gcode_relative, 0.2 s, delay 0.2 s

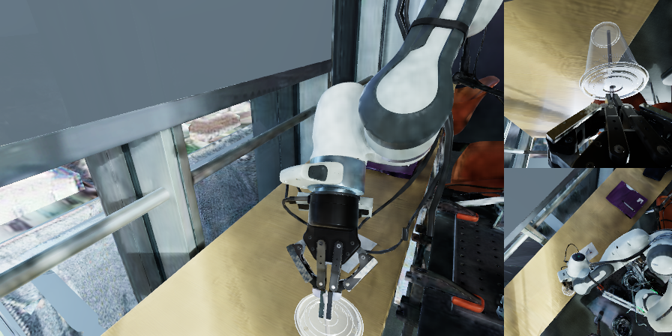R 441 308 145, -20 60 -77, -96 -27 3, 6. Camera 331 581 505, 57 -71 -41, -80 -60 -9

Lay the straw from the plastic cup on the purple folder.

G91 G1 X0.7 Y3.7 Z27.1 A0.0 B0.0 C0.0 S5.9
